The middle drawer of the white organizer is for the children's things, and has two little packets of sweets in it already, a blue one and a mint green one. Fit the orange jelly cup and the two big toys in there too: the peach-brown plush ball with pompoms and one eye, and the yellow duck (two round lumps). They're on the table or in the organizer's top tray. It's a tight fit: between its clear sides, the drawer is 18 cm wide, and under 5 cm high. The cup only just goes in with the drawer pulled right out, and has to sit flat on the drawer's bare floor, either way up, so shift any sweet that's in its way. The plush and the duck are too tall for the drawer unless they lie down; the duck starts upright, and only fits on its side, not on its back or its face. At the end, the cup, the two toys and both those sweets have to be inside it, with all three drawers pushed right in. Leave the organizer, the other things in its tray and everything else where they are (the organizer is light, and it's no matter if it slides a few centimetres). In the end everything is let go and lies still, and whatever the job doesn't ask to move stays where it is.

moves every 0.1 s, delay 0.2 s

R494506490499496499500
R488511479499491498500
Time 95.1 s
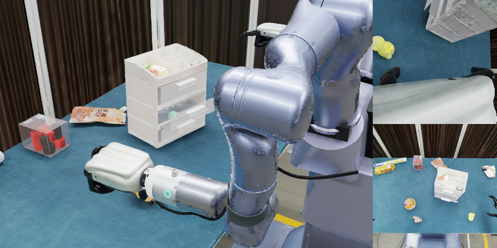C529 R555625588437577485426448542105e631559569 L468628419483579559420454539103e519557361

R482518463498486497500
R479521454497483496500
R475524449496481495500
R473524450496481494500
R468526457496483493500
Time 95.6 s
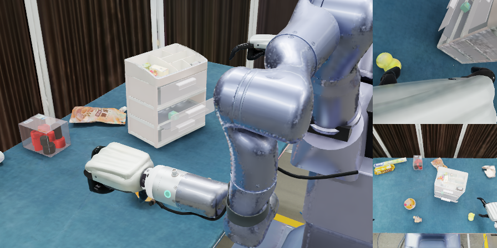C529 R548633572446579471416453528105e626562570 L468628419483579559420454539103e519557361

R464526464496484493500
R468523477497490495500
R474519486498495496500
R486511494498499498500
R494502497
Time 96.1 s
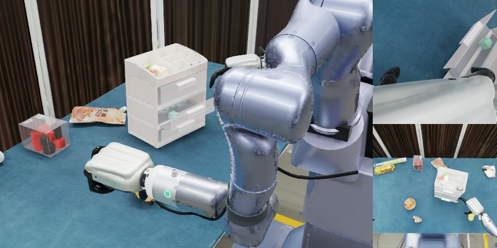C529 R533646555464581454407464509105e612566571 L468628419483579559420454539103e519557361

hold
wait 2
R496508495
R493517491
R495520488
R497517489
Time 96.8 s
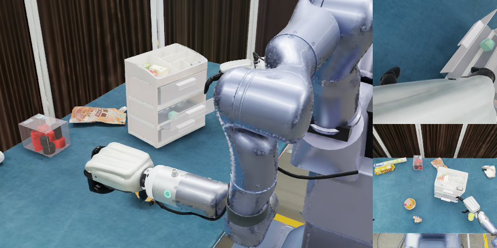C529 R530649553465581453407465509105e609569570 L468628419483579559420454539103e519557361

R505510487
R513504485
R519501482
R521501480
R519501482
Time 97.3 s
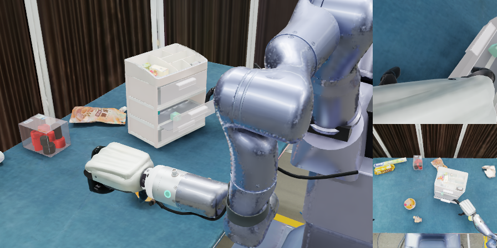C529 R532655546465581454407465508105e610576567 L468628419483579559420454539103e519557361

R516501484
R513501488
R511501490
R506501494
R503501497
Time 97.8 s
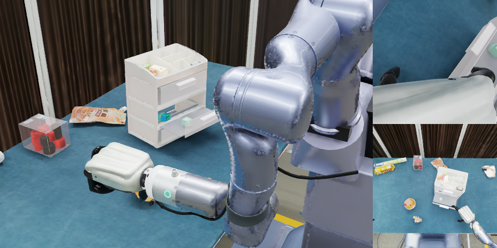C529 R540655539465581453407465509105e615578566 L468628419483579559420454539103e519557361

R502501498
R502501498
R502501498
R502501498
R501501498
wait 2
R498494501500499499489 L505502513497505501500
R496487504500499499489 L510503526494510502500
R495477509498503499500 L517505544491517503500
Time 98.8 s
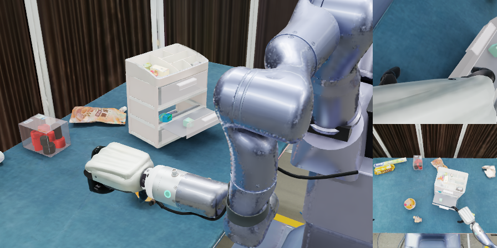C529 R540654538466581452407465509101e616576567 L468629420484580557421455541103e517556362

R495471511496506499500 L520506553488522504500
R502477520492512496500 L523506559487524504500
R510485527488517494500 L523507559487524504500
R518495532486519493500 L524507560487525503500
R521502534486519492500 L523507560486524504500
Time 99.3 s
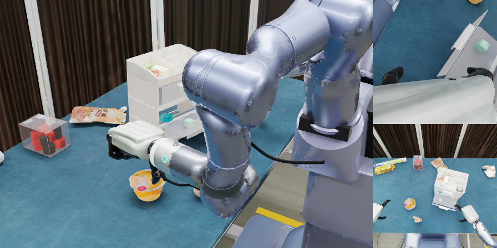C529 R541645542464578448407472522096e617567570 L477631444495590544443461572103e508554370

R524507535486520492500 L522505561486524504500
R525509535486520492500 L523505561486524503500
R527513535486519492500 L522505560486524504500
R527515535486519492500 L524505560486524504500
R527518534487519491500 L523505560486524505500
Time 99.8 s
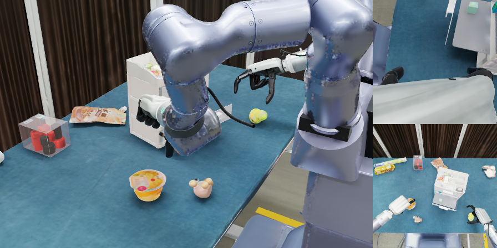C529 R553648558456567441418497557096e624559571 L488635475502598520483480597103e495547391

R526519532487518491500 L523505561485525505500
R518519524487517492500 L523506560485525504500
R512518518488516492500 L521505555487523505500
R503509510493510497500 L511504533492516506500
R498501506499503500500 L508506524494514506500
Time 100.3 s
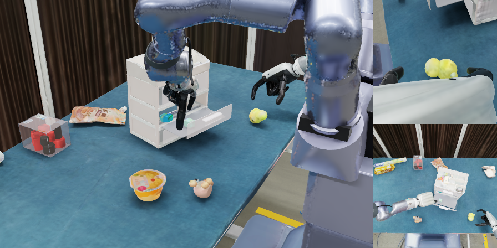C529 R567659571447560440443527577096e625554571 L500638506501600494524506597103e493539423

R496497504 L508510525492513504500
R497498503 L508504519496511504500
R497498503 L504501505499506503500
R497498504 L498502498
R497498503
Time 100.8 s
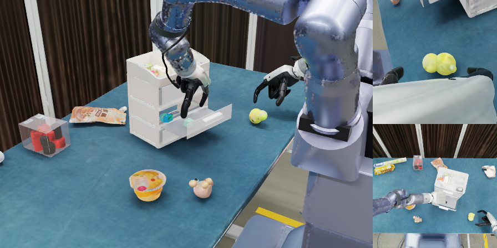C529 R567661572445558440447531579096e624554572 L504640517493598484542518589103e501535445

R498499502
hold
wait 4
R494508495 L500509497
R489516489499501501500 L500519493
R487519485 L500524492
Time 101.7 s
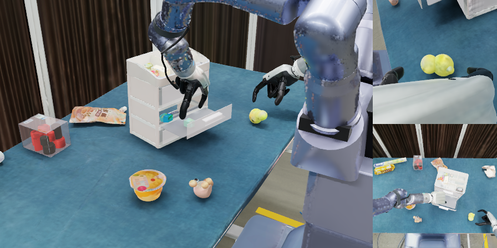C529 R567661573444559441448530580096e624555571 L504641517492598484543518589103e501536445

R489519486 L498524495
R491514490 L499518497
R494510492 L500513498
R497505497 L500506500
R499502498
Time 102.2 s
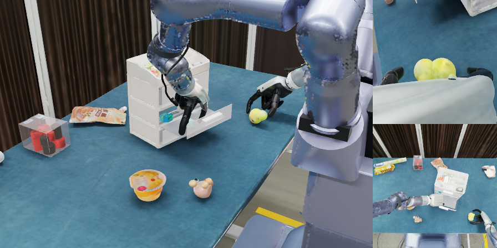C529 R561669568443557441448530580096e621564571 L503652515492598484543518589103e499545444

hold
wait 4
R500500500500500500495 L494499502501504505500
R500500500500500500495 L489498504502507510500
R500500500500500500492 L487498505503507512500
R500500500500500500492 L487497505503507512500
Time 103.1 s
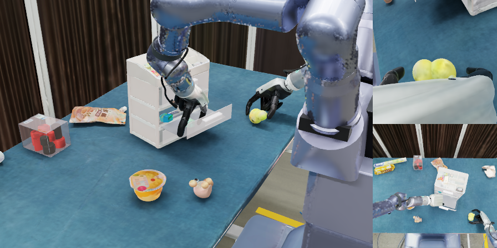C529 R561669567443557441448530580092e620565570 L502652515486598485545519587103e499546444

R500500500500500500492 L487498504502506511500
R500500500500500500492 L487497505502506512500
R500500500500500500492 L488498504502506512500
R500500500500500500492 L488498504502506511500
R500500500500500500492 L488498504502506511500
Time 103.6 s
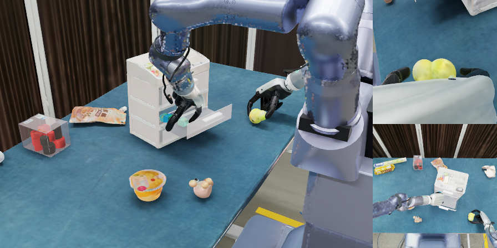C529 R561669567443557441448530580073e620565570 L495651518461592495552527581103e498547442

R500500500500500500492 L489498505503507511500
R500500500500500500492 L491499504502506510500
R500500500500500500492 L491499503502505510500
R500500500500500500492 L495499501501503505500
R500500500500500500495
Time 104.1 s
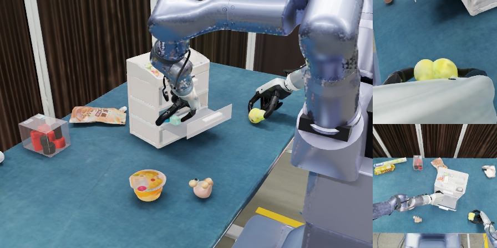C529 R561669567443557441448530580062e620565570 L489649521442581506556534576103e497550439

R500500500500500500495
R500500500500500500506
hold
hold
hold
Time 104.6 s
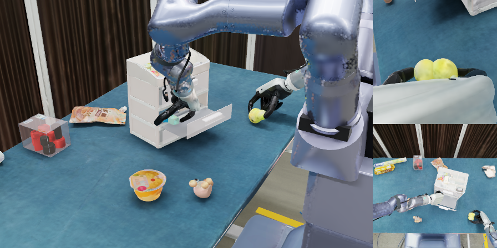C529 R561669567443557441448530580062e620565570 L489650521443582505556535575103e496550438

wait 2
R500490500502499500500 L505490496
R501480500504498501500 L509480491
R500477504512494503500 L507474487502497497500
R501481506519490503500 L502473484503496495500
R499480504520487503500 L486477473507490493500
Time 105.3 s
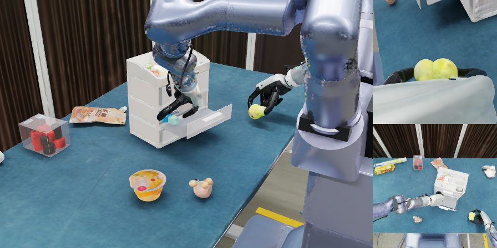C529 R560664567445560442445525579062e621563571 L492644519442581507557534575103e494549432

R496478501520486502500 L473479464511486492500
R493476499521485501500 L470496449510481492500
R491476496521485501500 L475506446510481494500
R485476492521484500500 L485522443509480493500
R482476489521484500500 L488528446508482497500
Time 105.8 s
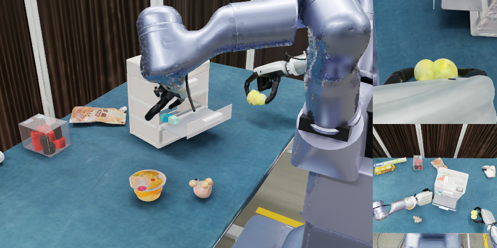C529 R558653568456579457425495566062e622562571 L482635501449586509542516589103e493555403

R479477485520484500500 L496535451507482497500
R478479482520484499500 L497536456507483499500
R473480478520484498500 L499532469505485499500
R471482475519484498500 L499527480503487501500
R468484472519484498500 L500513493503492500500
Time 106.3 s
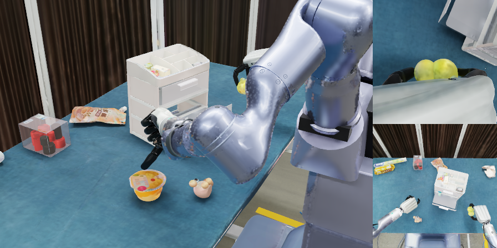C529 R547641560470594484408476531062e614561572 L477653474450586503511503599103e514580376

R466485470519484497500 L500504497501497499500
R464488466518484497500
R462490465519484496500
R461495463519484495500
R460499463519484495500
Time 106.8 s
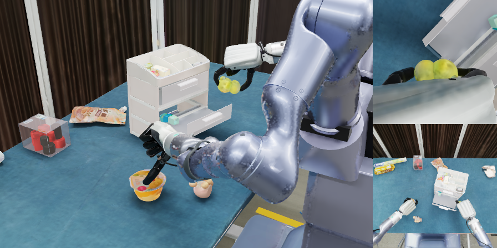C529 R532635547477597510403477497062e599563570 L477656473449586502504501600103e522586374

R463507467518485494500
R465513471518486493500
R475520485513490494500
R485525495508493495500
R492527505504497497500
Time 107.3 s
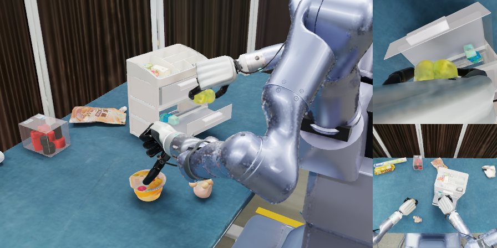C529 R512639531481590539407495464062e576565561 L477656473449586502504501600103e522586374

R493526504
R496520504
R499516503
R500508501
R501503500
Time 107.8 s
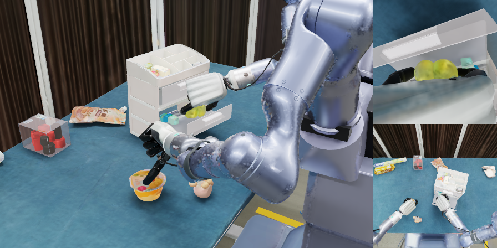C529 R508650534482589542408499462062e573568558 L477656473449586502504501600103e522586374

hold
hold
R501500500500500500540
R501498500500500500540
R501488500500500500525
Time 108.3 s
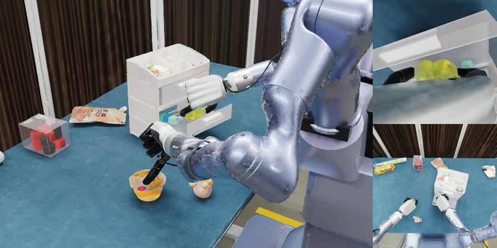C529 R508651534482589542408499462067e573569558 L477656473449586502504501600103e522586374

R500478501500500500511
R498471500498504498506 L498509501
R500471498497508494500 L497518500
R505477492493513491500 L496521501
R510483488490517490500 L495519502
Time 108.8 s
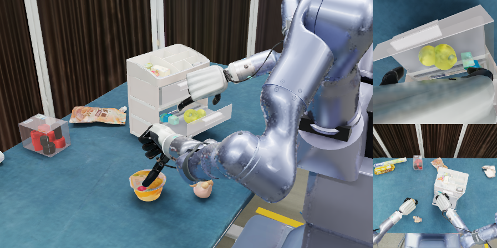C529 R510641533489591540406503467096e571562558 L477660472450587501503501600103e520587376

R516489485488519489500 L497514502
R519491485487520488500 L498510502
R522495488486521488500 L499504502
R523497491485521490500
R524500496486520491500
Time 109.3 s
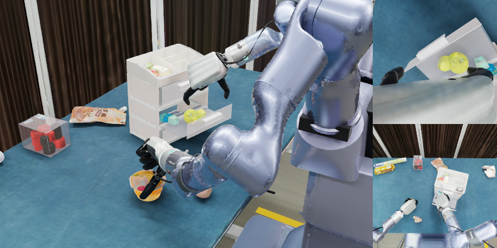C529 R518636526518597517402518498096e566554555 L475667472450586501504501600103e517588381

R523502499486520492500
R518506503487518494500
R514508505488516496500
R507505504493509498500
R502502502499503499500
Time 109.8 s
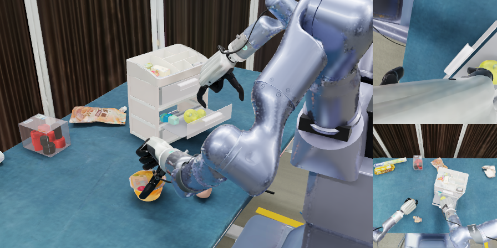C529 R527638525530595487408532522096e569553558 L475667473450586501504501600103e517588381

hold
hold
hold
hold
R498509498500499503500 L500500500500499500460
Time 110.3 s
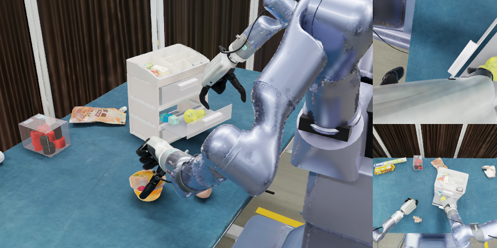C529 R528639526530594482410534526096e571555559 L475667473450586501504501600103e517588381

R496519496501499505500 L500500500500499500460
R499523497501499504500 L500501500500499499460
R499520498501500504500 L500501500500500499460
R498517501501500506500 L500501500500500500460
R497515502501500507500
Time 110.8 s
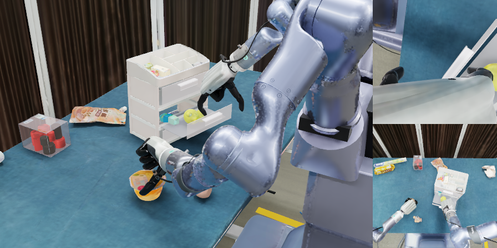C529 R527645525524596483407528525096e571561558 L475666473450586501504500600083e517588381

R495512507502500510500
R493510510502500514500
R493509512502500515500
R492509512503499515500
R491508511503499515500
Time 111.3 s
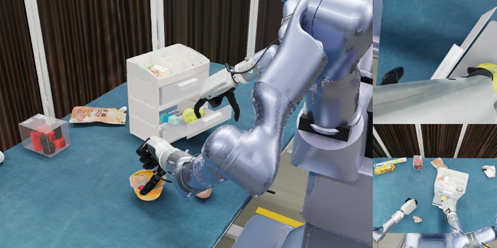C529 R524651527506599485404509526096e575571558 L475666473450586502504500600083e517588381

R491508510502500515500
R491508511502500515500
R491509511502500514500
R492508509502500512500
R493507507502499511500
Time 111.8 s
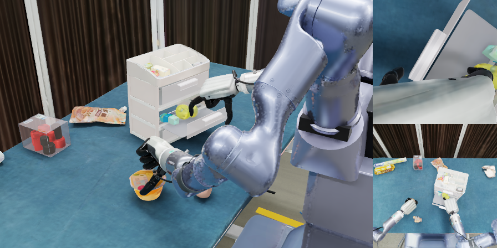C529 R518655534478597489405481526096e582582557 L475666473450586502504500600083e517588381

R497504503501499506500
hold
hold
hold
hold
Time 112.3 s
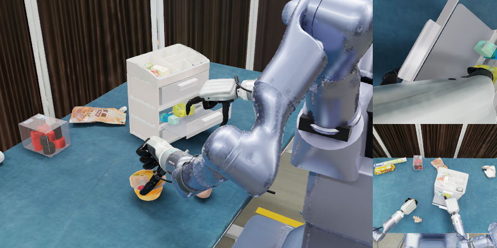C529 R515657536466594491408469525096e585586555 L475666473450586502504500600083e517588381

R506497496500500494500
R511493492499501487500
R509488490498501485500
R509488491498501485500
R509488491498500485500
R509488490498500485500
R510488488499500486500
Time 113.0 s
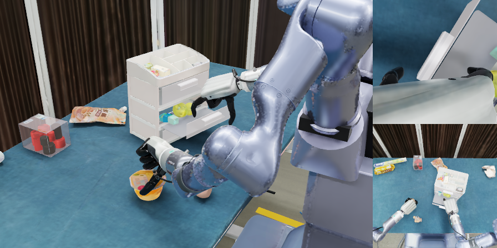C529 R521653532489599489404493526096e581579558 L475666473450586502504500600083e517588381

R512489487499501487500
R512491487499501490500
R512492488499500492500
R510495490499500496500 L500487500500501499490
R507498492 L500475500
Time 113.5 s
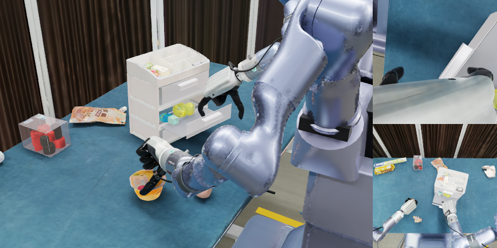C529 R528648525513598487405517527096e574572557 L475666473450586502504500600083e515586380

R504500495 L505462510504508499490
R502500496 L513459518506514497490
R497499500 L517457525505517500490
R494498503 L521460529505517500490
R495485504 L525464532506517499490
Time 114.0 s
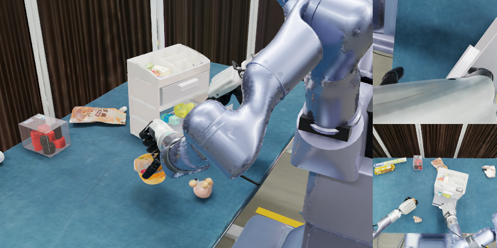C529 R530648524514598486405517528096e573571556 L479651477455589512518496598083e507574380

R498472505 L525466534506518499490
R489473513499499504500 L527468536506517499490
R480480522497499508500 L527470536506517500490
R495491533497492514500 L529474537505516500490
R514500537498485519500 L529476539505516501490
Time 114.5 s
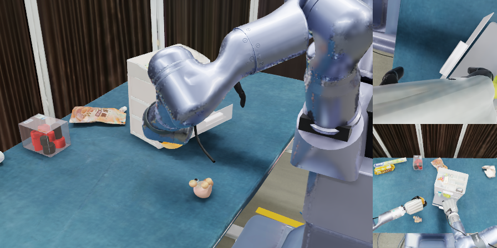C529 R526639527511598485404515526097e578564561 L491638492464589529542488590083e497562390

R543510537502481515500 L530479540505515500490
R556511533505478513500 L531482540505515500490
R565514529508478510500e584478498 L532485542505514500490
R572517526510478506500e564480493 L531487543505513500490
R575518524511478504500e546482492 L531492543504509500490
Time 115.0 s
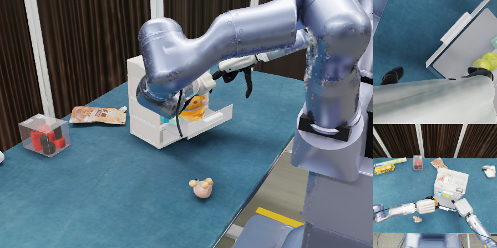C529 R537638544485597483401485500097e615556572 L505628513474586544565482574083e492558410

R573516523511478503500e530489493 L530496544502505500490
R553510519510483501500 L524502540
R531504515508488501500 L517505536
R512500508504495501500 L510506524
R505500503 L507503516
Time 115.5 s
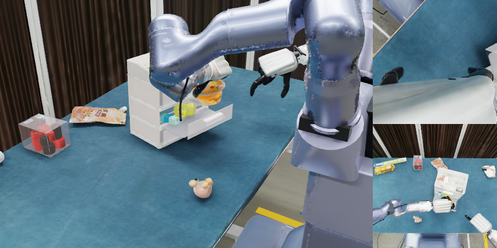C529 R565644555483598493407482469097e631551570 L515630533477585547570481569083e494562426

L505500508
L507498503
L506497501
L505496501
L505496501
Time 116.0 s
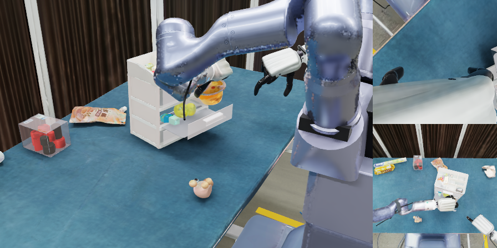C529 R566645556484599494407483468097e631550570 L516631537477585547570481569083e496564431

L504497501
L501498501
L501499500
hold
hold
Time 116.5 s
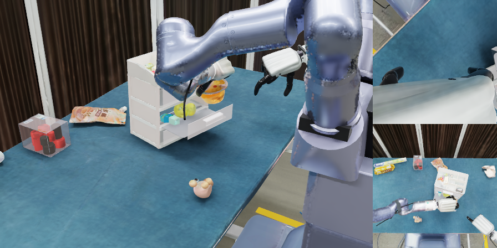C529 R566645556484599494407483468097e631550570 L517631537478585548571480568083e496564432

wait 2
L499503500
L498506500
L499506500
L501506500
L501507500501500500490
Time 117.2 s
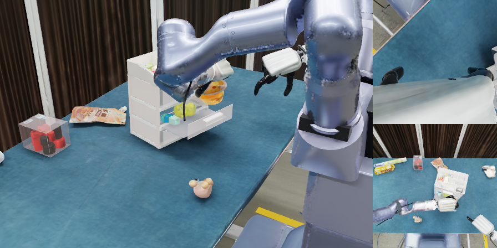C529 R566645556484599494407483468097e631550570 L517632537477585548570480568083e496565432

L501507500
L500506501
L499505502
L500505502
L501505503
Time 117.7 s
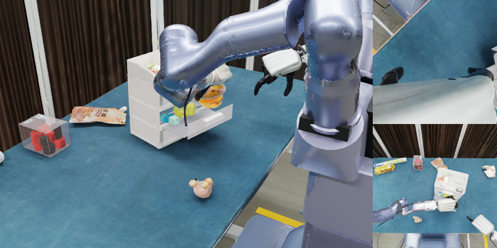C529 R566645556484599494407483468097e631550570 L516635537477584549570479568083e498568433

L500506503
L500505503
L500505502
L501506502
L501506502
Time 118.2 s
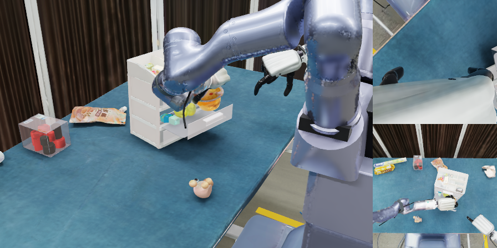C529 R566645556484599494407483468097e631550570 L515637539477584549570479568083e499570435

L502505502
L501506502
L501506501
L501506501
L501506502
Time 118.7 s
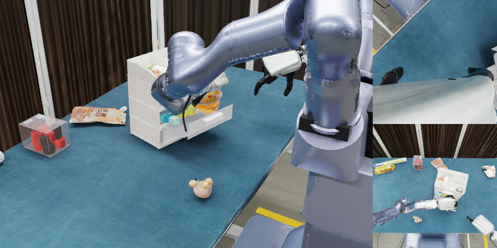C529 R566645556484599494407483468097e631550570 L514640539477584549570479568083e501572437

L501506502
L502506501
L502506501
L502506501
L501506501
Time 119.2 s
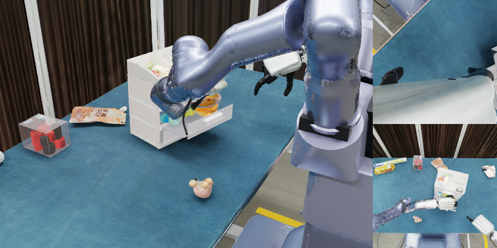C529 R566645556484599494407483468097e631550570 L513643540477584549570479568083e503575438

L501506502
L502505501
L502504501
L500505502
L501504502
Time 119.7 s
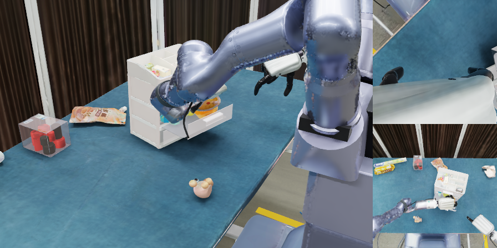C529 R566645556484599494407483468097e631550570 L513646541477584549570479568083e505577440

L503504501
L502502500
L502501500
L502501500
L502502500
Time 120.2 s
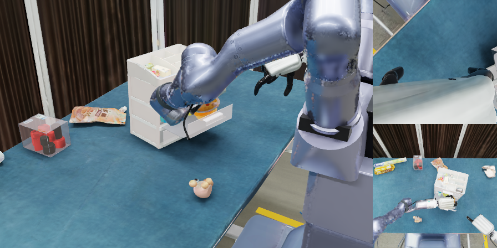C529 R566645556484599494407483468097e631550570 L513647541477584549570479568083e507579441

L502502500
hold
hold
hold
L501501499500500500525
L501501499500500500525
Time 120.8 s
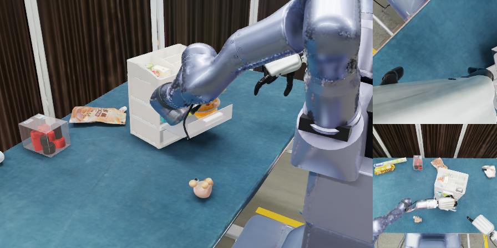C529 R566645556484599495407483468097e631550570 L513647541477584549570479568083e507579441

L500501499499500500520
L497500500500499500506
L497499500
L499499500
L500498501
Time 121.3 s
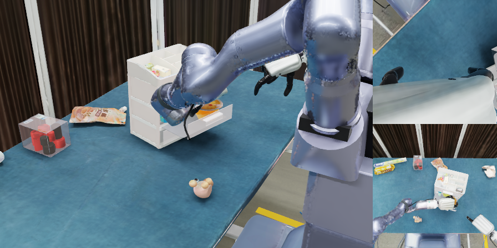C529 R566645556484599495407483468097e631550570 L513648541477584549570480568097e506578441

L502492499
L504487496
L507479492499499499500
L509473490498498498500
L506476479494494489500
